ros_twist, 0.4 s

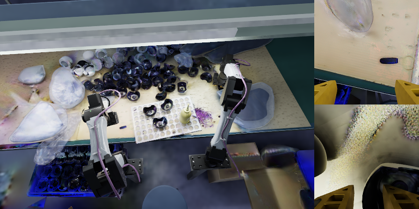R 473 -384 37, 22 -10 -97, -38 -92 0, 27. L 216 292 130, 32 8 -94, 23 -97 0, 58. Camera -160 41 921, 50 -1 -86, -6 -100 -2

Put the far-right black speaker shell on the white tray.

right_twist: {linear: {x: 0.000, y: 0.000, z: 0.000}, angular: {x: 0.00, y: 0.00, z: 0.00}}
right_gripper: {position: 0.000}
left_twist: {linear: {x: 0.000, y: 0.000, z: 0.000}, angular: {x: 0.00, y: 0.00, z: 0.00}}
left_gripper: {position: 0.058}
